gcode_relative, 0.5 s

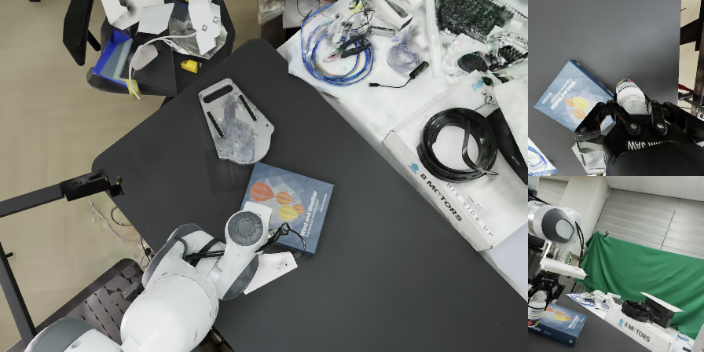R 421 100 117, -1 -1 -100, -98 22 0, 57. Camera 352 -33 1354, 18 21 -96, 76 -65 0

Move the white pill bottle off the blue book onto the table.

G91 G1 X-19.4 Y-6.6 Z-38.3 A-0.1 B0.2 C2.6 S17.0
